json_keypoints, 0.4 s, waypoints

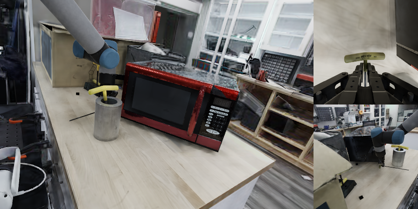R 585 187 57, -6 -23 -97, 38 -90 19, 8. Camera 255 -587 439, 60 71 -37, 80 -57 19
{"arm": {"points": [593.2, 214.4, 173.9, 580.1, 199.3, 54.8, 590.8, 174.3, 60.0]}}

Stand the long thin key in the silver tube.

{"arm": {"points": [558.4, 161.1, 320.6, 521.9, 166.6, 205.9, 536.2, 152.8, 202.5]}}
